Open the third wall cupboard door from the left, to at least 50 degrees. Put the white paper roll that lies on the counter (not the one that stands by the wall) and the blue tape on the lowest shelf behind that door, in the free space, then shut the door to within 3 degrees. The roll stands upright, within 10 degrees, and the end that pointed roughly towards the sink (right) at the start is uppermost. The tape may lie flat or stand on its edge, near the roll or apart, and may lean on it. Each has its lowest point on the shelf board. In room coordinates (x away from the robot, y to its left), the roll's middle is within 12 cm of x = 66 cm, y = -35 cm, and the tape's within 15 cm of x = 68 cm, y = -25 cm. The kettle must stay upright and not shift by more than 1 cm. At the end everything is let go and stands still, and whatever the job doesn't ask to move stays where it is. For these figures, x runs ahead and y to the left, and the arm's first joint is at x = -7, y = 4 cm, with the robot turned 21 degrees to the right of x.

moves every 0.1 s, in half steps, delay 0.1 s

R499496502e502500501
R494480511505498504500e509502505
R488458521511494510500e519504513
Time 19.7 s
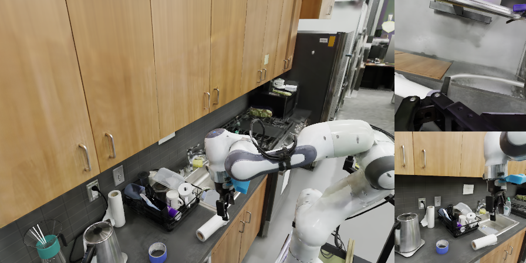C524 R530672428519598496461503408089e634593405

R480426538520492516500e532508522
R475394551527490525500e547512534
R471362564533490533500e560516545
R473334575537490539500e569522557
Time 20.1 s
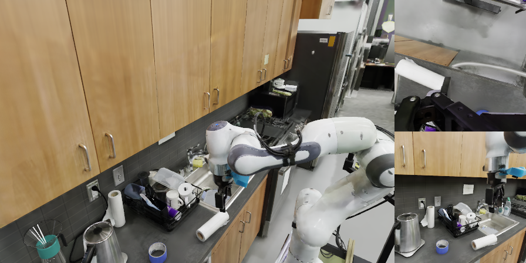C524 R526660435510599507465510407089e638593409

R477310587539492546500e575526569
R483292600539496550500e576530585
R492278616537500556500e572534600
R503270635534504559500e565538615
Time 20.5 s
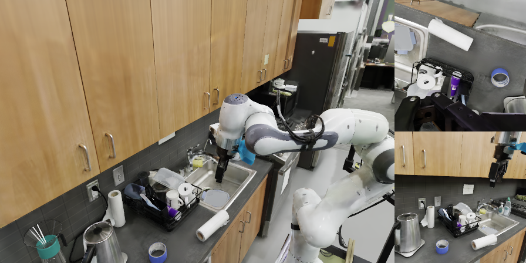C524 R522631450487595528465522409089e646597419

R513270653530508560500e556544628
R522280676525512560500e544548639
R529298697519516560500e530552649
R532326718513520558500e512556655
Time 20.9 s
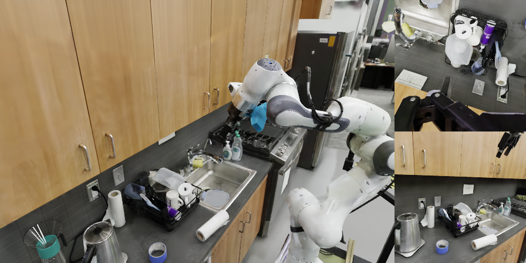C524 R525596476462581545453525415089e653603436

R531360734508524554500e496560660
R524398747501526549500e481562661
R512436751497528544500e463564657
R499474751493528536500e449566649
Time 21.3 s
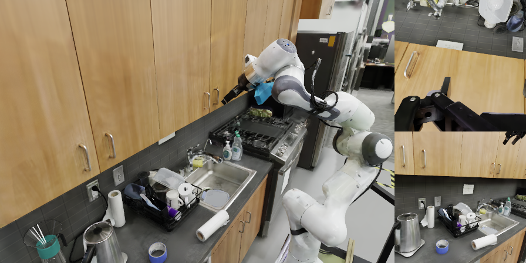C524 R532578515451568555436515425089e653611457

R488508742494528530500e437566639
R474534727491528524500e431566626
R465554704491526518500e428564612
R459566681493522514500e427560597
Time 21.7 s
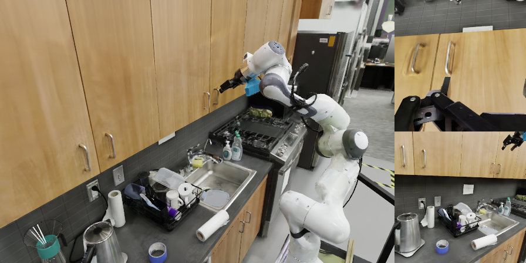C524 R532582551454564561423505437089e645620475

R458568653494520511500e431552579
R461564622495516507500e439546563
R467550592496512505500e451534548
R475530559499508504500e463524531
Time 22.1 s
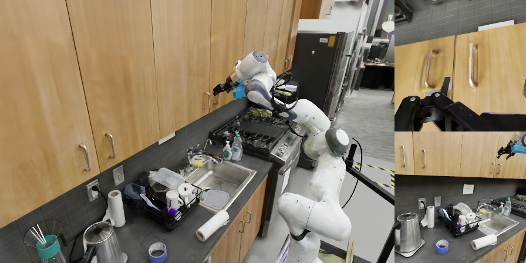C524 R527594572458566563417501444089e637626485

R484510533501506504500e477512517
R491496514
R495492507
R496492505
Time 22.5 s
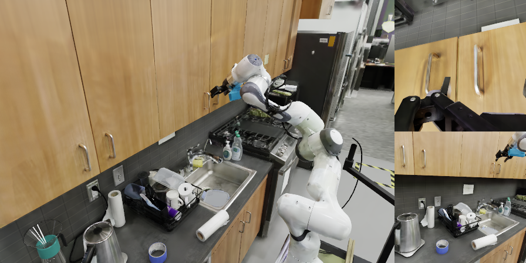C524 R526596576459566563416499446089e635628488

R496492505
R495492502
R493494502
R494494500
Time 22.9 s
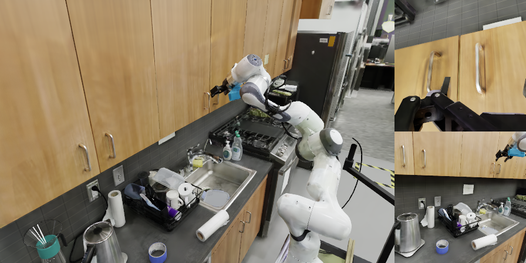C524 R526595576459565564415500447089e634628488

R497496501
hold
hold
hold
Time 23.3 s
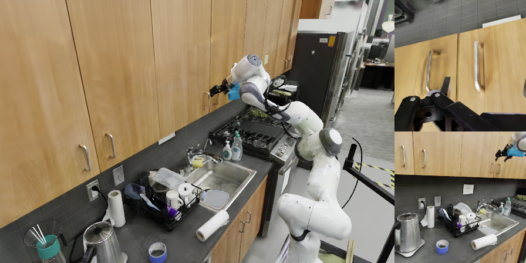C524 R525595577459565564415499447089e634628488

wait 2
R493510508500498500460
R485518518502500501460
R471538540502500501460
R457556561504500501461
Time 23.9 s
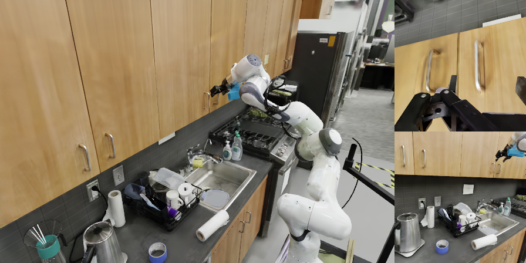C524 R524596578459564565415500447064e633629489

R448568575502500501472
R444572580501500503482
R453562570501500503492
R464550559
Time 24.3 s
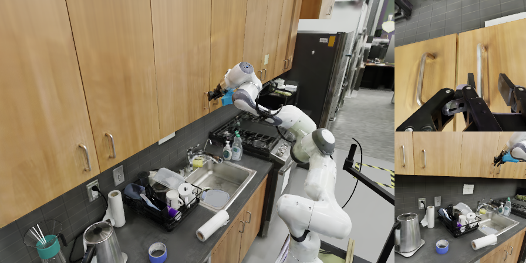C524 R517606588459563566415499447036e629633493

R476536544
R485524535
R494512523
R500504517
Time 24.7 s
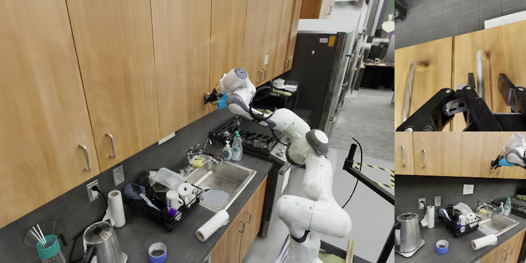C524 R513611593458563566415498447035e625635495

R502502511
R505500510
R503502510503500497464
R503502510503500497464
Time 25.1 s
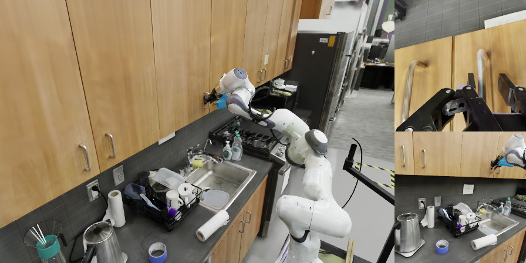C524 R513611594458563566415498448032e625635495

R504502508503498497468
R504500506501498496478
R496500499501498498489
R495500496501498498490
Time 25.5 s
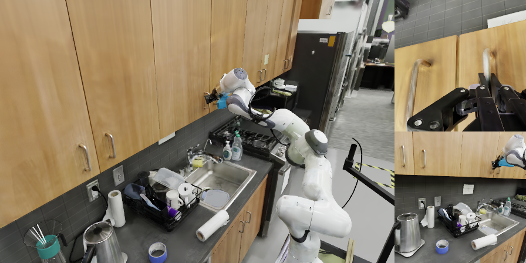C524 R514611595459562566415499448010e625635495

R495500496501498498490
R495500496501498498490
R494500498
R494500498
R495500496
R495500496
R495500496
R495500496
R495500496
R494500498
R495500496
R494500498
R495500496
R494500498
R503500491501502498490
R514500484501508498490
R536500464501520498490
R561500443501530498490
R589500413499544497490
R610502389499554497490
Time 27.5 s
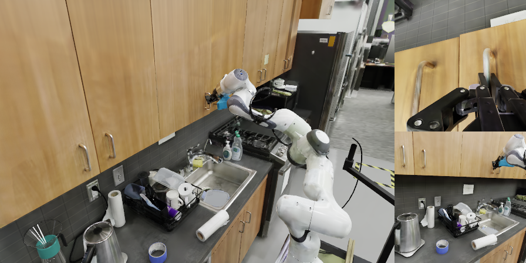C524 R518611592463562569411498454010e630634493

R617500368499558497490
R617500357501558496490
R607500349501554496490
R598500346503550497490
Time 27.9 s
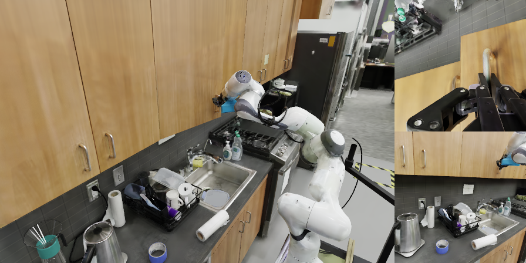C524 R533611576482563575403499478010e641629486

R586498342503544499490
R577498339503540499490
R566498334503534499490
R556498331503530499490
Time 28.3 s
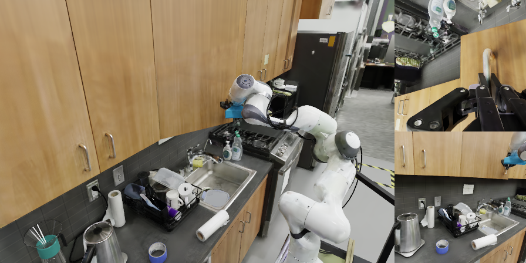C524 R545611557497563578400499497010e649625477

R545496327503524499490
R537496326503520499490
R524496326503516499490
R515496327503512499490
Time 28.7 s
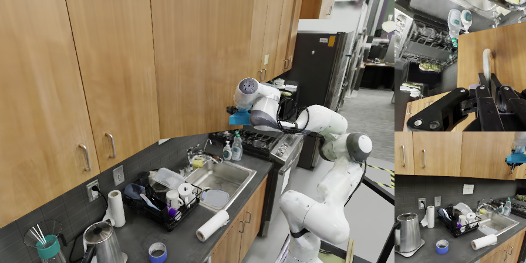C524 R552611535506564577400499508010e653621470

R505496327503508499490
R495496330504506499490
R484496331504500499490
R475496334
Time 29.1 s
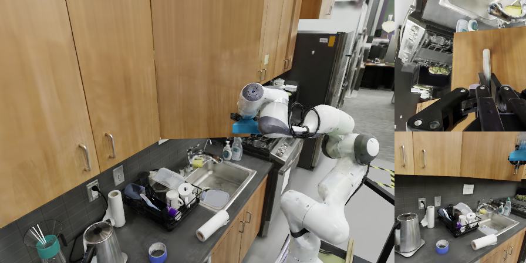C524 R554611512509564577401500511010e654617466

R466494335504492501490
R456494338502490501490
R447494341502484501490
R439494344502482501490
